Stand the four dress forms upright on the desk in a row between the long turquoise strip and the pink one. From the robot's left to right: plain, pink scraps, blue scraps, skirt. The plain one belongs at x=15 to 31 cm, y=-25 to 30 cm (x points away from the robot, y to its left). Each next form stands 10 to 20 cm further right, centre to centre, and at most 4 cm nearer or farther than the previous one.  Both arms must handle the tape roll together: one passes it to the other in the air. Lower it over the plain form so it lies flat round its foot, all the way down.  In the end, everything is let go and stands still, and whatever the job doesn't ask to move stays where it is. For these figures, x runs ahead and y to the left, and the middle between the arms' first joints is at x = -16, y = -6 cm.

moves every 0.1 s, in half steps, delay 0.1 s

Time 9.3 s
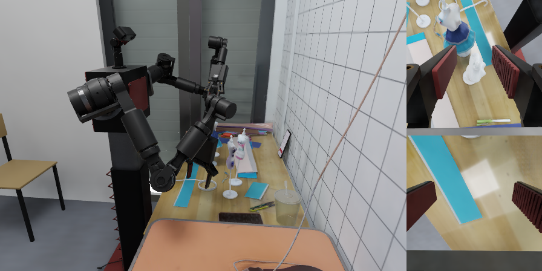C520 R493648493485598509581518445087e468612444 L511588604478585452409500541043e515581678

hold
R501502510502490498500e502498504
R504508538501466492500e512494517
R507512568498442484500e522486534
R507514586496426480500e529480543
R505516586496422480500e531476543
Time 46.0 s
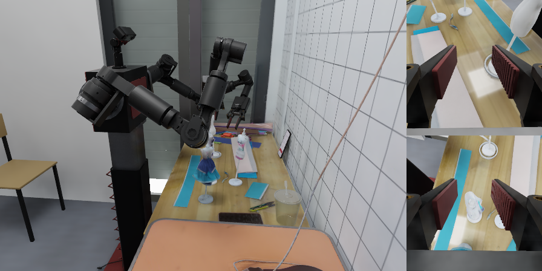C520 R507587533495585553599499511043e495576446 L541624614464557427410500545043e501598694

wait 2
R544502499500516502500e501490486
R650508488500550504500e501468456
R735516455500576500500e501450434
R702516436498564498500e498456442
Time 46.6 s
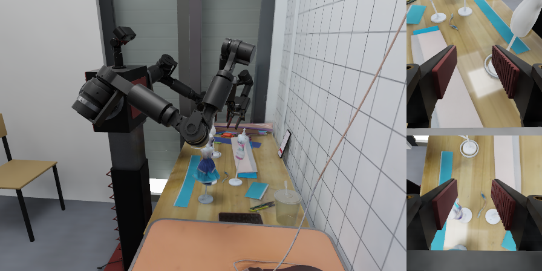C520 R534588530510584553598501480043e495573441 L541624614464557427410500545043e501598694

R590508460498528498500e499476474
R519502488
hold
hold
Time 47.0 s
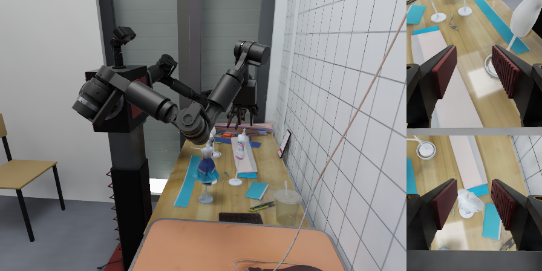C520 R546589524517585550595500467043e494570435 L541624614464557427410500545043e501598694

hold
R498520502e496510496
R495560507e484532484
R493570507e482536482
R494540503e489520491
R498510500
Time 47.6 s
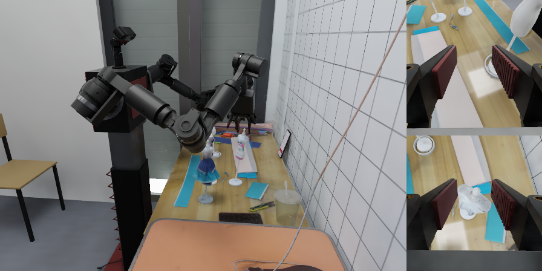C520 R545600526517585550595500468043e492574433 L541624614464557427410500545043e501598694

hold
hold
hold
R502500498500500500487
R506500497500500500487
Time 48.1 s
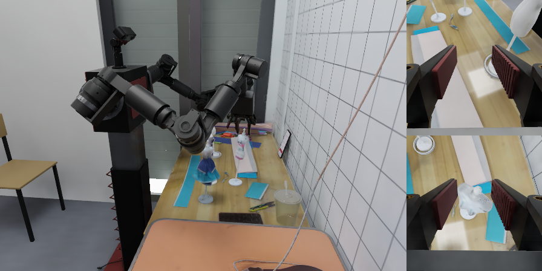C520 R545600526517585550595500468040e492574433 L541624614464557427410500545043e501598694

R504500498500500500461
R500500500500500500472
R500500500500500500485
R500500500500500500488
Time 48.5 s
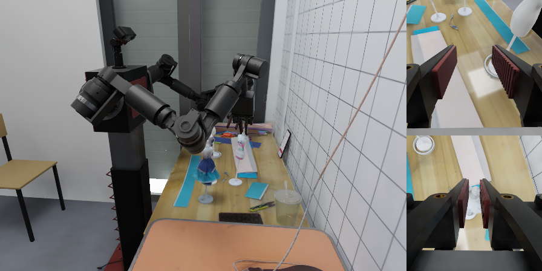C520 R545600526517585550595500468013e493573433 L541624614464557427410500545043e501598694

R500500500500500500488
R500500500500500500488
R500458500
R500416500
R502440502
R502480502
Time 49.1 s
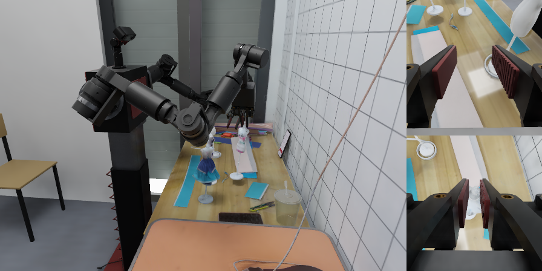C520 R546588526518584551595499468013e495569435 L541624614464557427410500545043e501598694

hold
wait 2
R472508557500496502490e508502533
R398522678500488502490e519506603
R325522760500476500490e519502655
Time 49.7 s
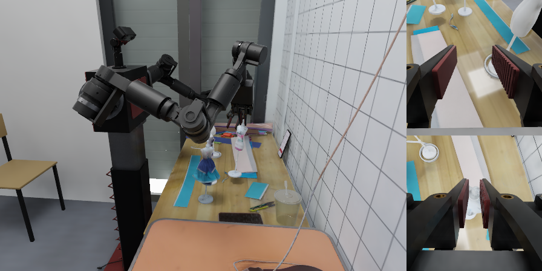C520 R538592541515585550595502468013e496568442 L541624614464557427410500545043e501598694

R377510664500480496490e509496604
R415502593499486494490e503494564
R457502547e500496534
R478498520
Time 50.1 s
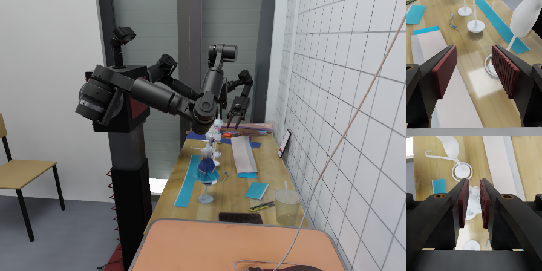C520 R516593568511585552598500480013e498568459 L541624614464557427410500545043e501598694

hold
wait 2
R500512498
R498524496
R498530496
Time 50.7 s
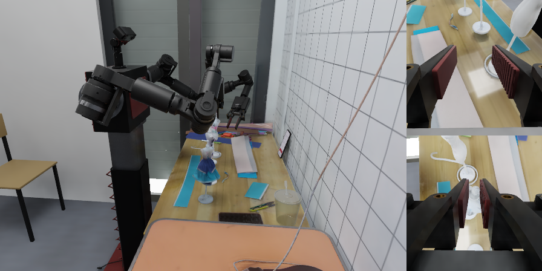C520 R516595568511585552598500480013e498569460 L541624614464557427410500545043e501598694

R498522498
R500514500
R500512500
R500508500500500502528
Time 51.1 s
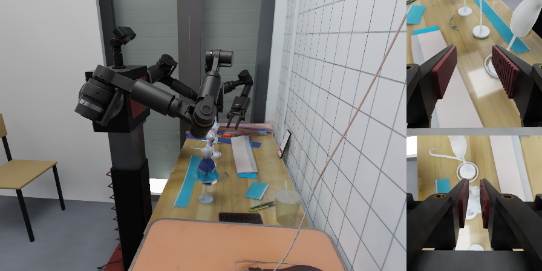C520 R516599568511585552598500479013e497571459 L541624614464557427410500545043e501598694

R500502500500500502528
R500500500500500500524
R500500500500498500507
hold
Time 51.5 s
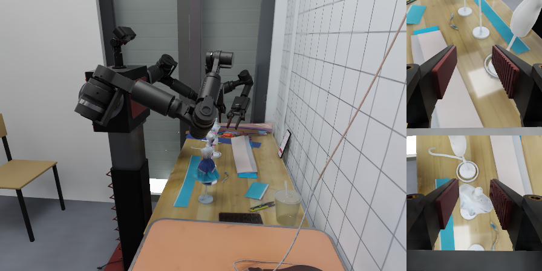C520 R516599567511585551598500480039e497571459 L541624614464557427410500545043e501598694

hold
hold
R500482500
R500462500
R495434492
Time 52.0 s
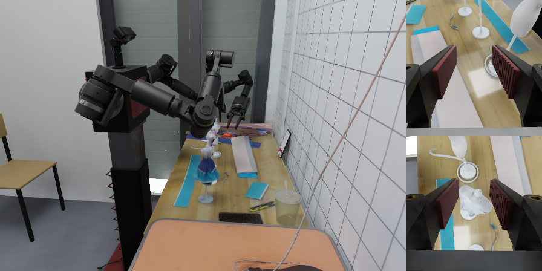C520 R516596568510585552598500480039e498569460 L541624614464557427410500545043e501598694

R488416485
R479416472
R472422461
R469424455500500498505
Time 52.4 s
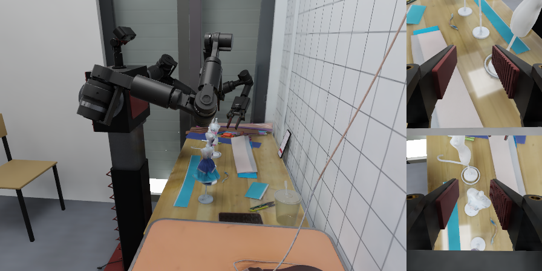C520 R512579562510585552598501480039e500560460 L541624614464557427410500545043e501598694

R469426453500500498505
R476442462502498498505
R483458474
R491480487
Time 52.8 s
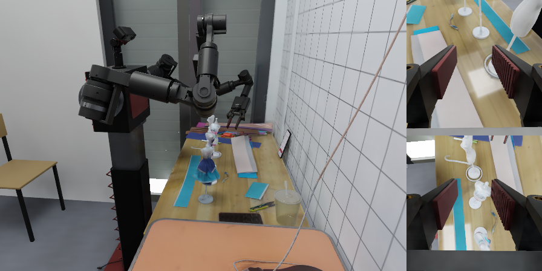C520 R506567554510585552598500480042e501553458 L541624614464557427410500545043e501598694

R498494496
hold
hold
hold
